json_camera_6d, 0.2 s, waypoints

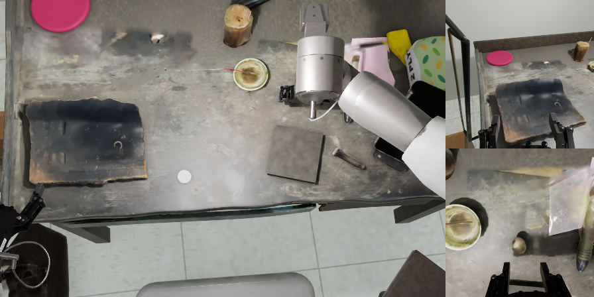R 150 -91 1039, 2 10 100, 100 9 -3, 43. L -338 63 886, 20 -83 52, 98 18 -10, 70. Camera 1023, 0 -27 -96
{"right": {"position": [0.150, -0.091, 1.039], "rotation": [0.090, -0.991, 0.094, 0.996, 0.088, -0.030], "gripper": 0.043}, "left": {"position": [-0.338, 0.063, 0.886], "rotation": [0.009, -0.531, -0.847, 0.979, 0.175, -0.100], "gripper": 0.070}}

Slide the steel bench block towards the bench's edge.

{"right": {"position": [0.150, -0.083, 1.037], "rotation": [0.114, -0.990, 0.085, 0.993, 0.111, -0.036], "gripper": 0.043}, "left": {"position": [-0.338, 0.063, 0.886], "rotation": [0.009, -0.531, -0.847, 0.979, 0.175, -0.100], "gripper": 0.070}}
